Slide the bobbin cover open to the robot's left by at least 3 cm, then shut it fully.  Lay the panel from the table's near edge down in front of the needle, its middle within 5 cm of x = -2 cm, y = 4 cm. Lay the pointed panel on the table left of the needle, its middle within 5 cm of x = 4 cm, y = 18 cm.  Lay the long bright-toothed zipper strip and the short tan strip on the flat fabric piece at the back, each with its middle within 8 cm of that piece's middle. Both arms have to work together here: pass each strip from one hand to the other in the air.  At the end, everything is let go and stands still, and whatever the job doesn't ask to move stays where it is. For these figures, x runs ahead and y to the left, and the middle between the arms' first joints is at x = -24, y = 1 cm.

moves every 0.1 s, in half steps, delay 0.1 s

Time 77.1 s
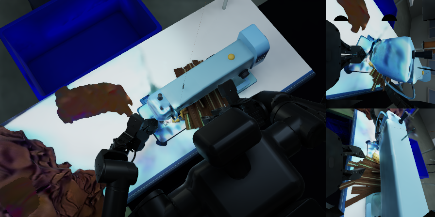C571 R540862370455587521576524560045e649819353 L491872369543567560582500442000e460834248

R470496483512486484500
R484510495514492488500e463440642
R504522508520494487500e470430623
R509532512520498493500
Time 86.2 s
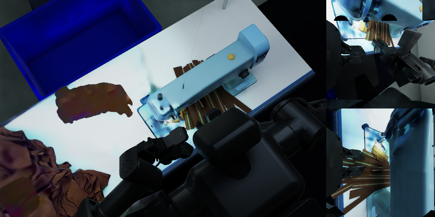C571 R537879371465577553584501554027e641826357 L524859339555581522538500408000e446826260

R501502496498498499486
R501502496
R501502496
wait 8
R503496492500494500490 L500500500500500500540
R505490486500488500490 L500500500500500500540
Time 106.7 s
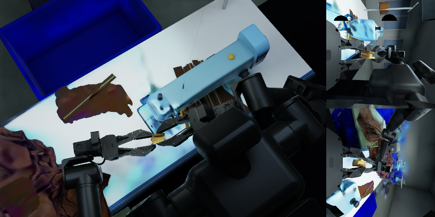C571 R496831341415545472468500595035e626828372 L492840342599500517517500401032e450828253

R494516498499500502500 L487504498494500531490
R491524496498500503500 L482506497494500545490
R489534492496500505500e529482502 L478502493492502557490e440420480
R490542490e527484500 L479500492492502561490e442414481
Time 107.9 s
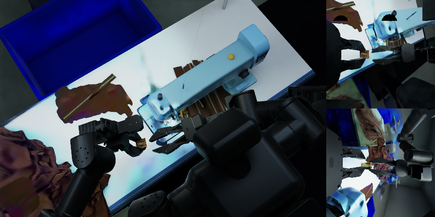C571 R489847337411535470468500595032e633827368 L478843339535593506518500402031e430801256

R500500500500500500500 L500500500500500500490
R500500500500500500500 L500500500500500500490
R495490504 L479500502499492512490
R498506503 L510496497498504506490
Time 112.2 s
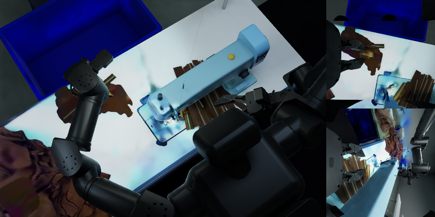C571 R547856372414550492491501600054e640754394 L438864394507600507570500428031e439796308

L476528475
L480530477
L480532477
L481534478
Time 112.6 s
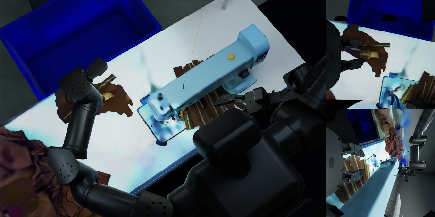C571 R546856372414550492491501600054e641754394 L434869390507600507569500428031e437798303

L481536478
L484534481
L486532482
L490520490
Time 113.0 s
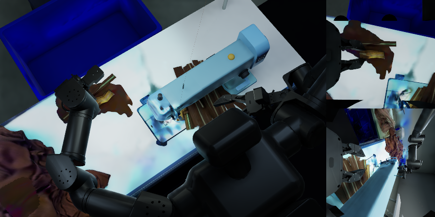C571 R546856372413550492491501600054e641754394 L430876385507599507569500428031e436801299

L494512495
L498506499
hold
hold
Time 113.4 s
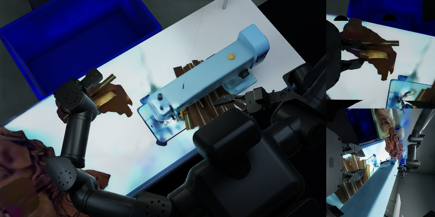C571 R546856372413550492491501600054e641754394 L428878384507600507569500428031e436802298

hold
hold
hold
hold
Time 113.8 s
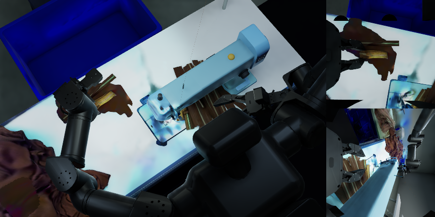C571 R546856372413550492491501600054e641754394 L428878384507599507569500428031e436802298

hold
hold
hold
hold
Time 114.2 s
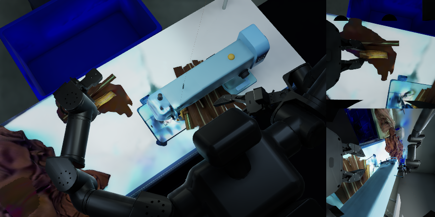C571 R546856372413550492491501600054e641754394 L428878384507599507569500428031e436802298

hold
L500500500500498500518
L500500500500498500518
L500500500500500500515
L500500500500500500507
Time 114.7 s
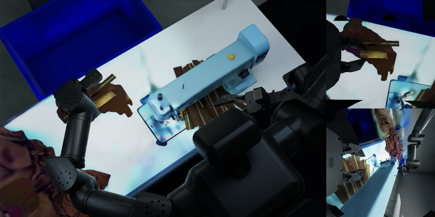C571 R546856372413550492491501600054e641754394 L428878384507599507570500428044e436802298

hold
hold
hold
hold
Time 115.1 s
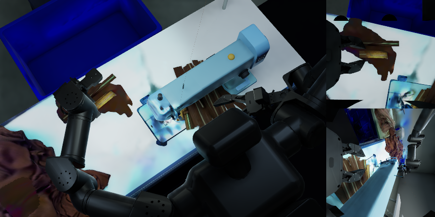C571 R546856372413550492491501600054e641754394 L428878384507599507570500428048e436802298

L501486498
L501472498
L504444478500506500500
L510424457501510498500
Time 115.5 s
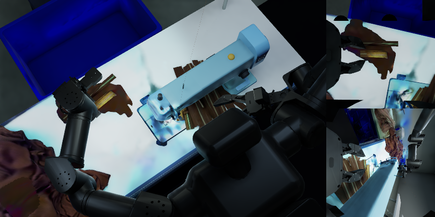C571 R546856372413550492491501600054e641754394 L429874383508599507570500428048e435800295

L516428419504518498500
L528440393506524495500
L528462373505528494500
L529476372504530495500
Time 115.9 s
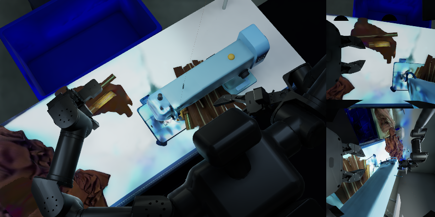C571 R546856372413550492491501600054e641754394 L432862365512599509560500420048e428795277

L524488368502528497500
L523494367501526498500
L516502372501524498500
L513510377500524500500
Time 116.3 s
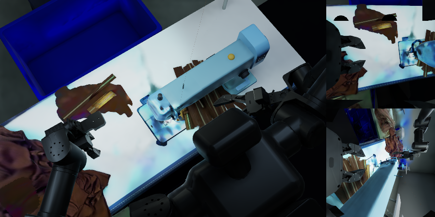C571 R546856372413550492491501600054e641754394 L437859339516598508543500410048e428787251

L504518395499520502500
L501524408498516499500
L496530432498510499500
L488532449498506499500
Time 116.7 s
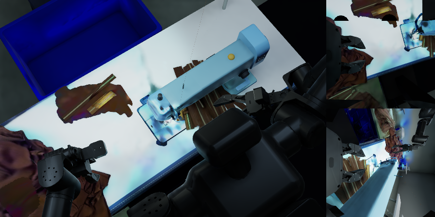C571 R546856372413550492491501600054e641754394 L437862319516598507531501405048e432777234

L490526470
L489520482
L495510494
L498506496
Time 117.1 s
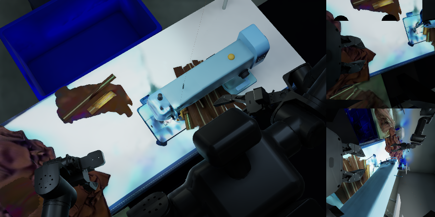C571 R546856372413550492491501600054e641754394 L435866314517598506529501404048e434775231

hold
hold
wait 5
L497504498499494502460
L494510495499490502460
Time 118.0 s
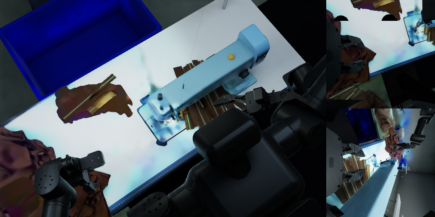C571 R546856372413550492491501600054e641754394 L435867314516598506530501405044e434775231

L495520494500488500461
L496526492500488500480
L497528490498492499493
L499526494
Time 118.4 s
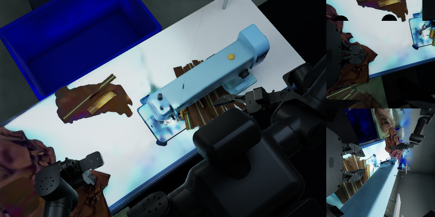C571 R546856372413550492491501600054e641754394 L434871313515599507536501407000e434775231

L500518497
L501514498
L502512497
L504510495
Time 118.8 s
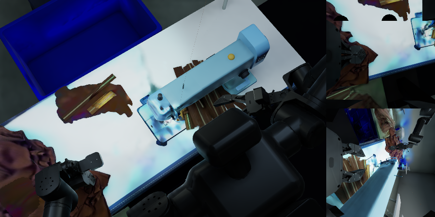C571 R546856372413550492491501600054e641754394 L433873313515599507538501407000e434776232

L502508494
L502508494
L502508494
L502506494
L504506495
L504508495
L502508494
L502506494
L502506494
L504506495
L511504498
L519502504
L541502516
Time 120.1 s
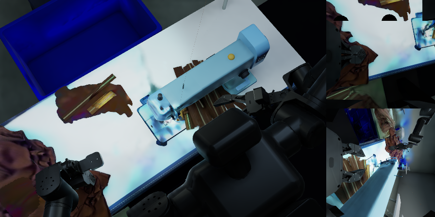C571 R546856372413550492491501600054e641754394 L433874313515599507538501408000e433777232

L558504526
L569504535
L572502537
L576502539
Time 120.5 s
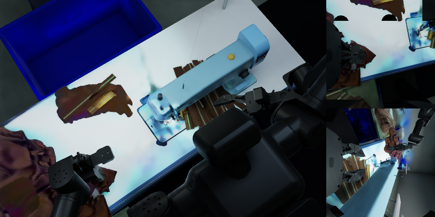C571 R546856372413550492491501600054e641754394 L443874319515599507539501408000e432780236

L576502539
L576502539
L574500538
L574500538
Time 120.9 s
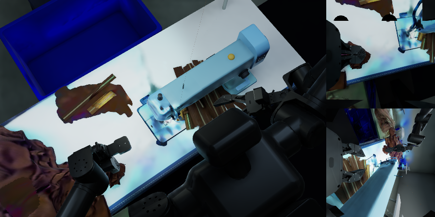C571 R546856372413550492491501600054e641754394 L457875327515599507539501408000e430788244

L572500537e502562557
L568500533e506562555
L567502531
L546502522
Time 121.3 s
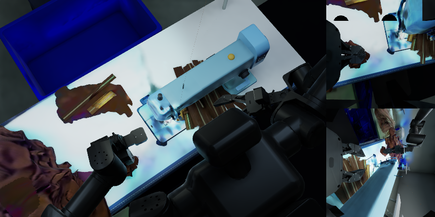C571 R546856372413550492491501600054e641754394 L470875335515599507538501408000e430798255

L533502512
L514500505
L506498502
hold
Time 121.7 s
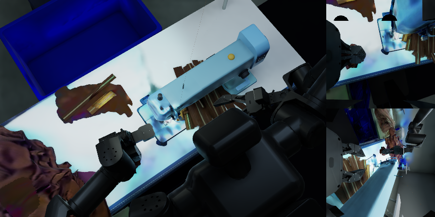C571 R546856372413550492491501600054e641754394 L475875337516599507538500407000e430802260

hold
hold
hold
L500474500500498500540
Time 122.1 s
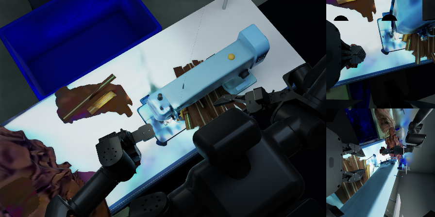C571 R546856372413550492491501600054e641754394 L475875337516599507538500407000e430802260

L501448498500498500540
L492440494502500501540
L485446484502500501540
L464454451502498501540
